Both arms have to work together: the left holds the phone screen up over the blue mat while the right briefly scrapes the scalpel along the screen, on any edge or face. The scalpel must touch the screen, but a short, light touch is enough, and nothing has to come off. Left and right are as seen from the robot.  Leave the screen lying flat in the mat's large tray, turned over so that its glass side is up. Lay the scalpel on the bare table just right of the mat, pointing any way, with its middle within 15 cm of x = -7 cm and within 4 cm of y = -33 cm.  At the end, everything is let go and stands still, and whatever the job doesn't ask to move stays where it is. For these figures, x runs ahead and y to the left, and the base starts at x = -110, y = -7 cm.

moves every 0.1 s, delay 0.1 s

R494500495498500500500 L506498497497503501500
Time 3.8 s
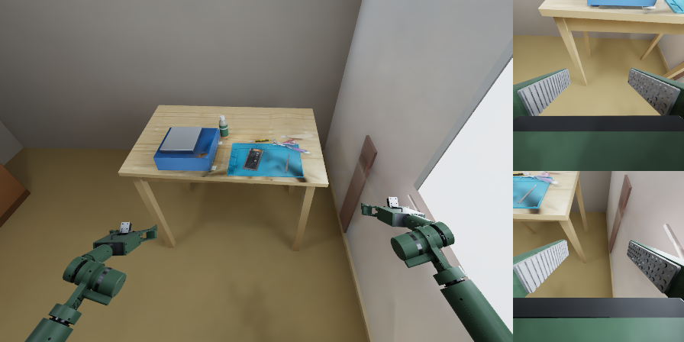C546 R611688388503567574600500496087e614642249 L395702372499567574600498503087e393645231 E500545

R488500489496501500500 L512496495493505502500
R475499480493501501500e504499502 L523491491487510503500
R465499472491501502500e504498504 L532486487482514504500
R460498467489501501500 L538482486479517505500
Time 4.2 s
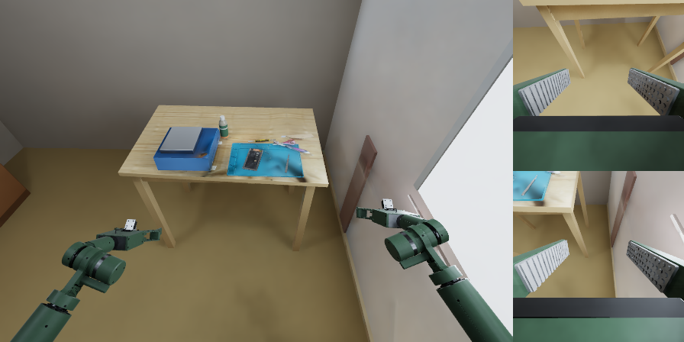C546 R603688381503573568600501495086e613642250 L403700367504578562600501492086e388644241 E500545

R455498464487502501500 L543480485477519506500
R453497464488502502500 L544479485479517506500
R452497464488502502500e477497512 L545480485480514505500
R452497464487502502500e475496514 L548485484484509503500
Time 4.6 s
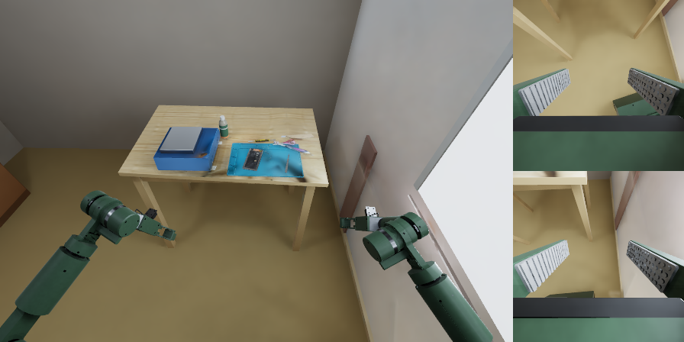C546 R585688365504585552600501491086e604641253 L421693359508595530594502466086e390637266 E500545

R454496464487501502500 L550487484489504502500
R453497463488502502500 L551492480492499502500
R453497464488502502500 L552493479494496502500
R453497463487501502500 L553495478495495502500
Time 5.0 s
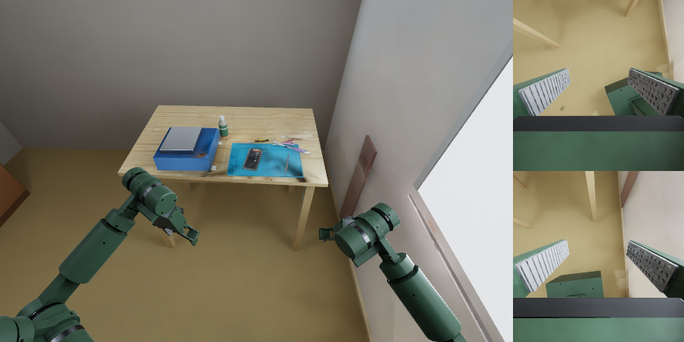C546 R566687348503594535599501487086e591639258 L442689351506599513593500463086e405631278 E500545

R452497463487502502500 L553495479495495502500
R452497463487502502500 L552495478495495501500
R453497463487501501500 L553494478495495501500
R457497466488501501500 L548495480495495502500
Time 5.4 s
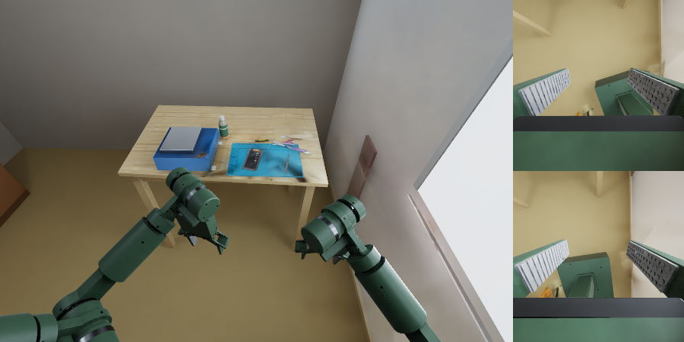C546 R546686332502599515599501484086e576634260 L465687341502600506596499471086e422626279 E500545

R461498469489502502500 L543495483496496502500
R472498477493502501500 L531496487497497501500
R482498485496500501500e498496507 L520498492e507492506
R491500493e505499508 L509499496e498496506
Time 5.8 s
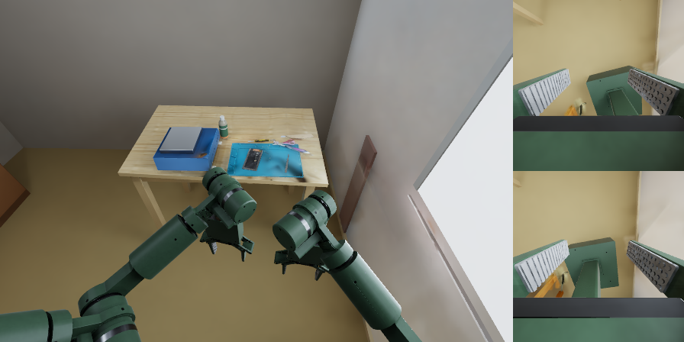C546 R532685320500600501598500482086e567629261 L481685335500600501597500477086e435620280 E500545

hold
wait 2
B505499499
B510499499
B515498500
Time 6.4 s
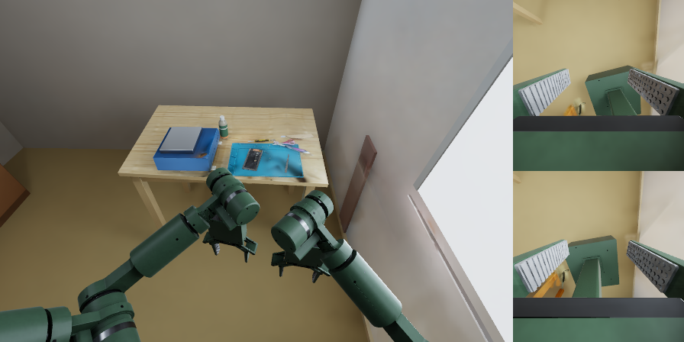C546 R531685319500600500598500482086e568629263 L482685334500600500597500477086e434620281 E500545

B518498500
B519498500
B519498500
B519498500
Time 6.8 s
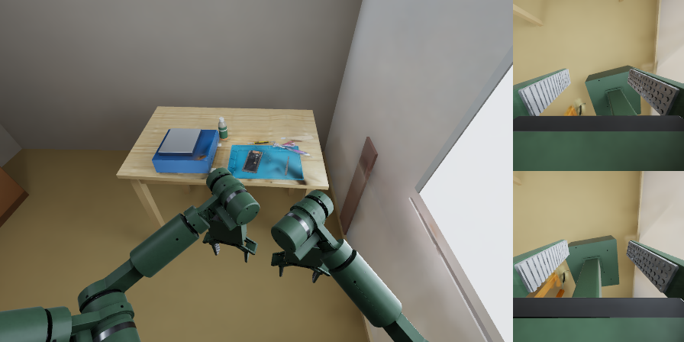C546 R531685319500600500598500482086e568629262 L482685334500600500597500477086e434620281 E500545

B519498500
B519498500
B519497500
B519497500
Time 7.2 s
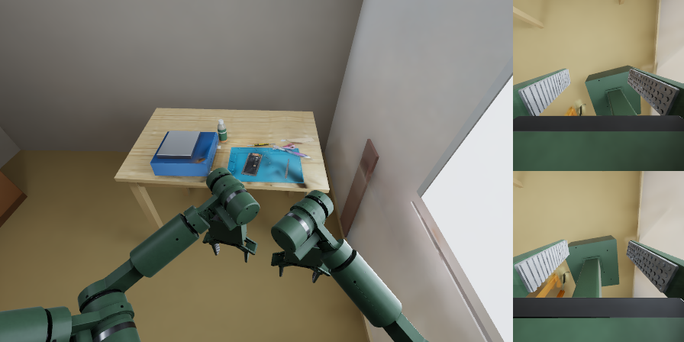C546 R531685319500600500598500482086e568629262 L482685334500600500597500477086e434620281 E500545

B519497500
B519498500
B519498500
B519498500
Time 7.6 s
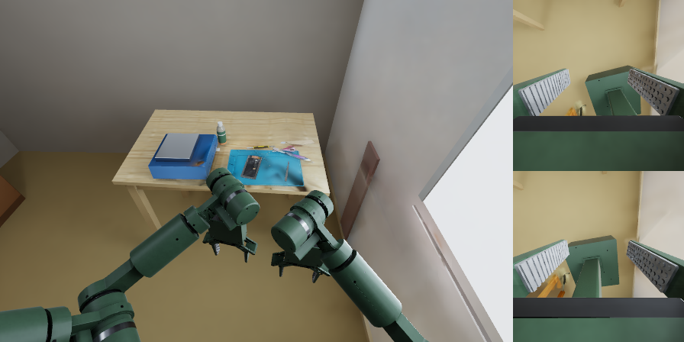C546 R531685319500600500598500482086e568629262 L482685334500600500597500477086e434620281 E500545

B519498500
B519498500
B519498500
B519498500
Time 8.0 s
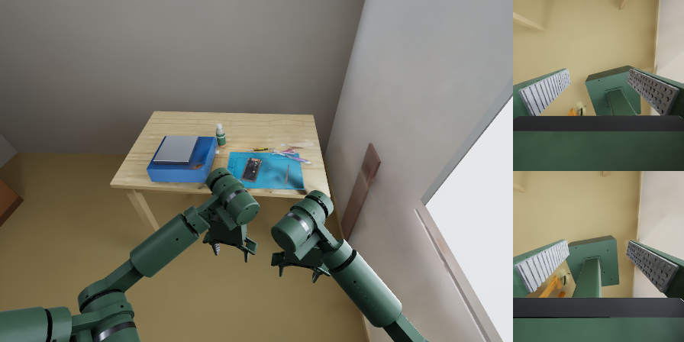C546 R530685319500600500598500482086e568629262 L482685334500600500597500477086e434620281 E500545

B519497500
B519497500
B519497500
B519498500
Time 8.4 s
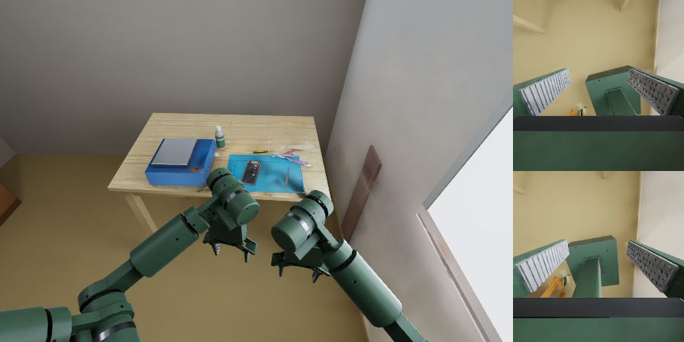C546 R530685319500600500598500482086e568629262 L482685334500600500597500477086e434620281 E500545

B519498500
B519498500
B519498500
B519498500
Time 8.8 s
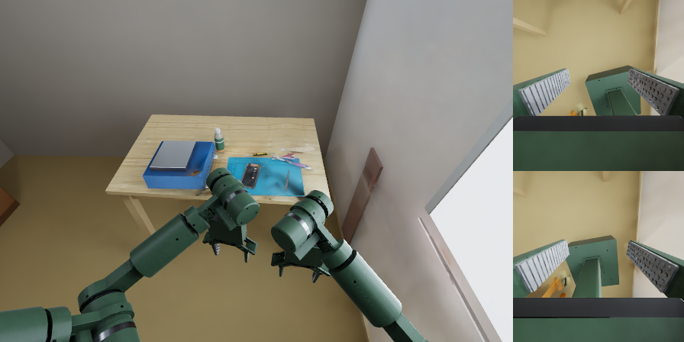C546 R530685319500600500598500482086e568629262 L482685334500600500597500477086e434620281 E500545

B519498500
B519497500
B519497500
B519497500
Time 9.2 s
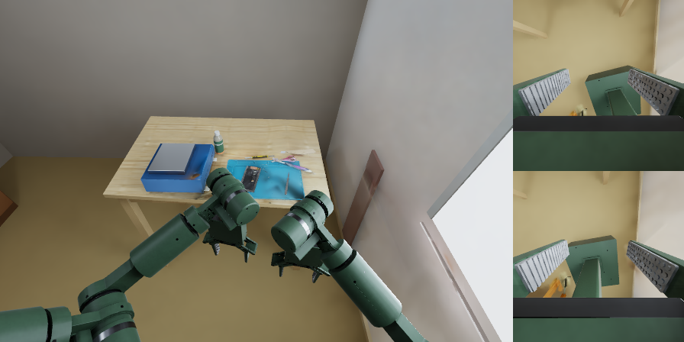C546 R530685319500600500598500482086e568629262 L482685334500600500597500477086e434620281 E500545

B519498500
B519498500
B519498500
B519498500
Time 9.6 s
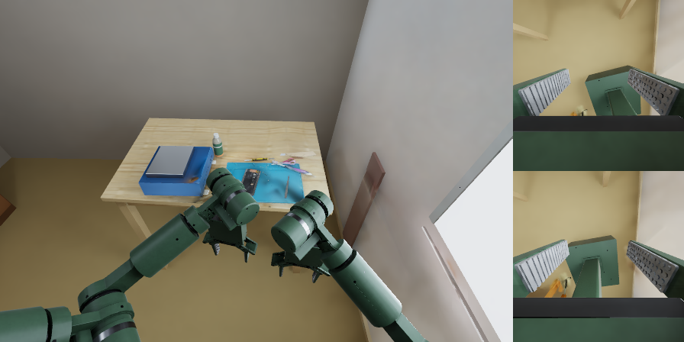C546 R530685319500600500598500482086e568629262 L482685334500600500597500477086e434620281 E500545

B519498500
B519498500
B519498500
B519497500
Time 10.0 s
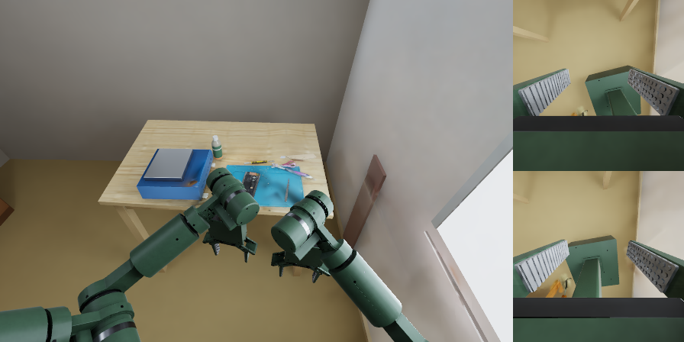C546 R530685319500600500598500482086e568629262 L482685334500600500597500477086e434620281 E500545

B519497500
B519497500
B519498500
B519498500
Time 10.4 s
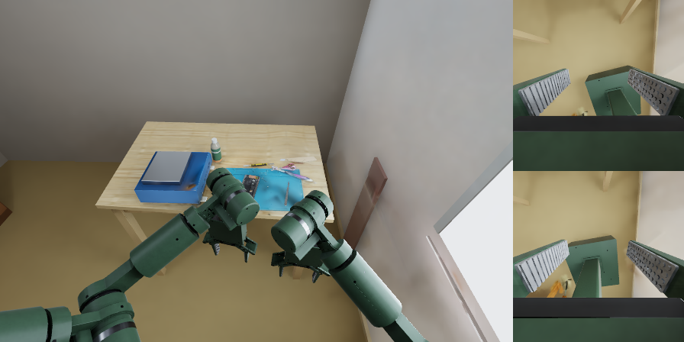C546 R530685319500600500598500482086e568629262 L482685334500600500597500477086e434620281 E500545

B519498500
B519498500
B519498500
B519498500
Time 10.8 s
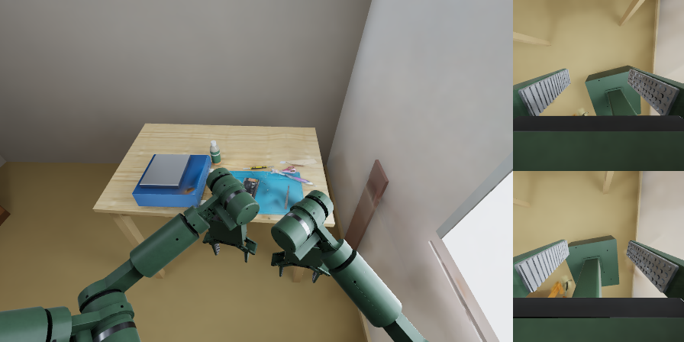C546 R530685319500600500598500482086e568629262 L482685334500600500597500477086e434620281 E500545

B519497500
B519497500
B519497500
B519498500
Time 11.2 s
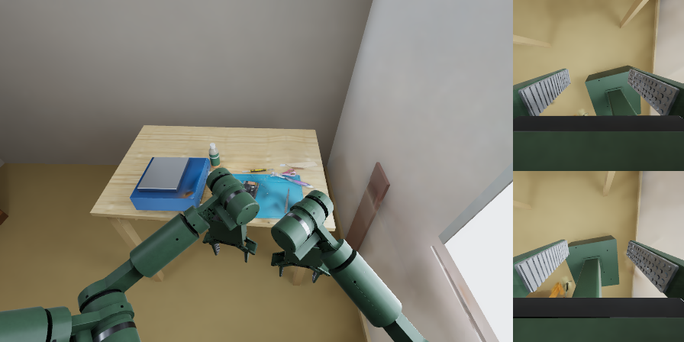C546 R530685319500600500598500482086e568629262 L482685334500600500597500477086e434620281 E500545

B519498500
B519498500
B519498500
B519498500
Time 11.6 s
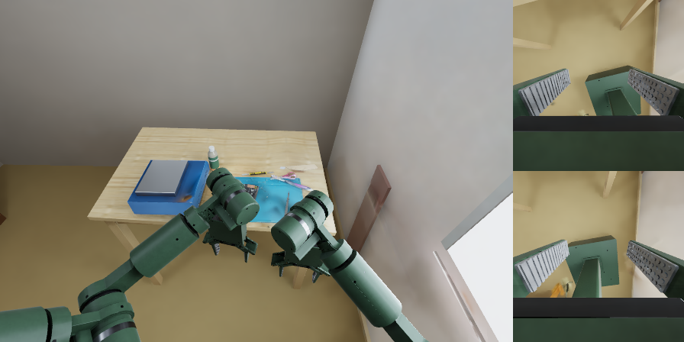C546 R530685319500600500598500482086e568629262 L482685334500600500597500477086e434620281 E500545

B519498500
B519498500
B519497500
B519497500
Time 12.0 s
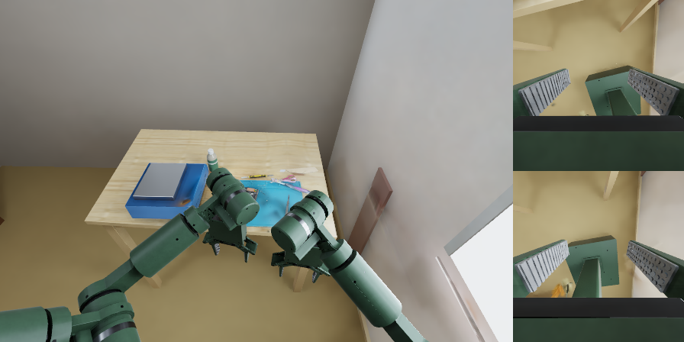C546 R530685319500600500598500482086e568629262 L482685334500600500597500477086e434620281 E500545

B519497500
B519498500
B519498500
B519498500
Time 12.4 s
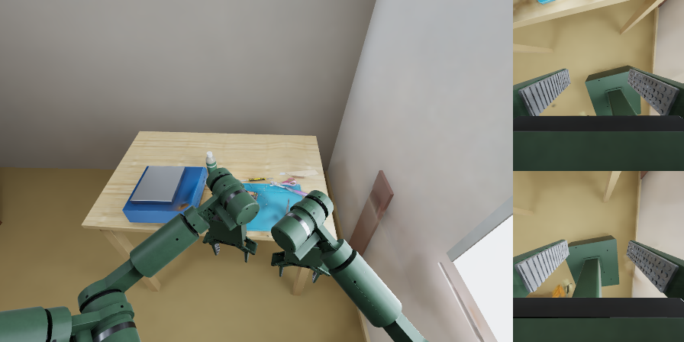C546 R530685319500600500598500482086e568629262 L482685334500600500597500477086e434620281 E500545

B519498500
B519498500
B519498500
B519497500
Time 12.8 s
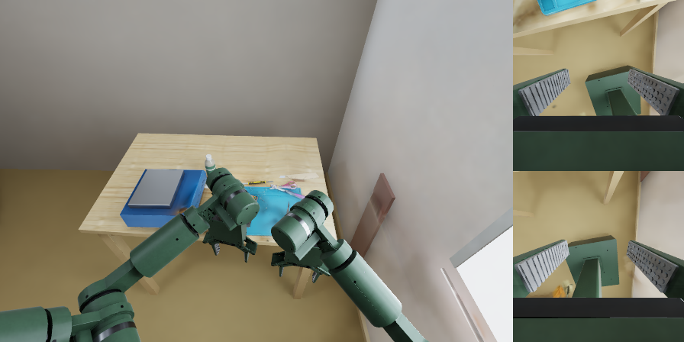C546 R530685319500600500598500482086e568629262 L482685334500600500597500477086e434620281 E500545

B519497500
B519497500
B519498500
B519498500
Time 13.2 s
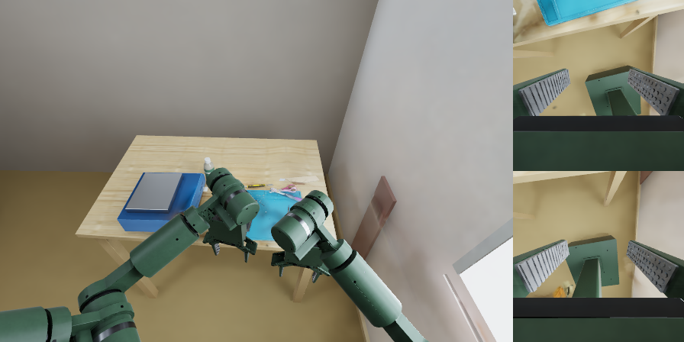C546 R530685319500600500598500482086e568629262 L482685334500600500597500477086e434620281 E500545

B519498500
B519498500
B519498500
B519498500
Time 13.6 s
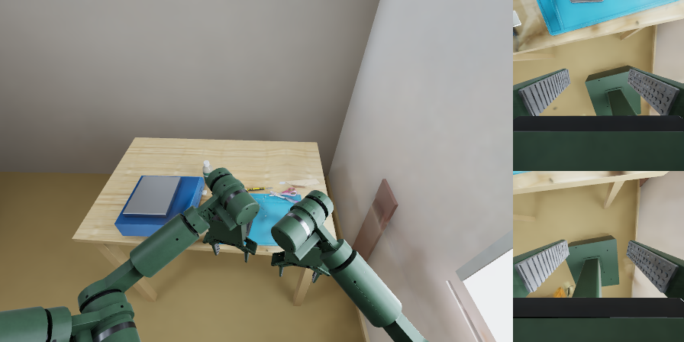C546 R530685319500600500598500482086e568629262 L482685334500600500597500477086e434620281 E500545

B519497500
B519497500
B519497500
B519498500
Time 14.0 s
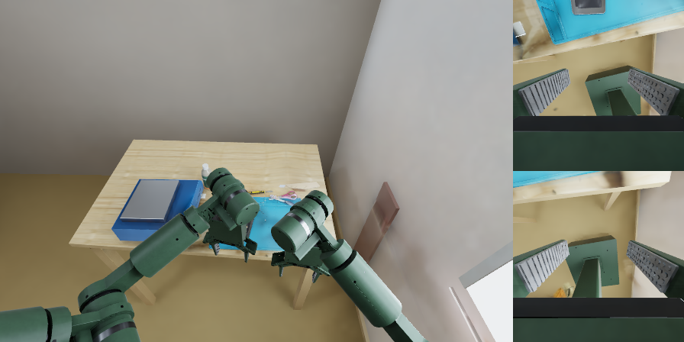C546 R530685319500600500598500482086e568629262 L482685334500600500597500477086e434620281 E500545

B519498500
B519498500
B519498500
B519498500
